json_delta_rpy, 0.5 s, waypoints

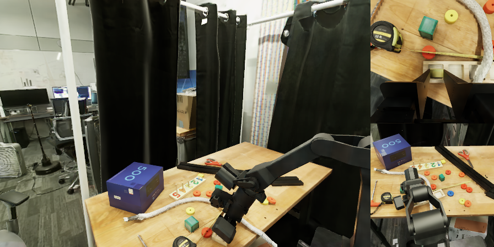R 346 44 39, 40 11 -91, 25 -97 -1, 24. Camera 51 474 541, 71 -65 -25, -68 -73 -3

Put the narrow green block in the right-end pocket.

{"arm": {"position": {"x": 0.4, "y": 0.5, "z": -1.2}, "rotation": {"roll": 0.1, "pitch": 0.1, "yaw": 0.4}, "grip": 0.40}}
